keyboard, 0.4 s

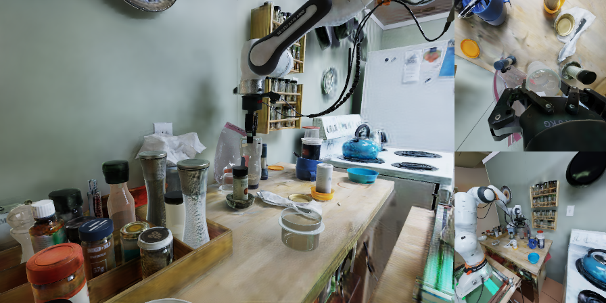R 90 123 851, 0 100 0, -24 0 -97, 82. Camera 301, 0 19 98, 100 0 0

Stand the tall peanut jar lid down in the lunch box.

> d10 r32 s8 x40
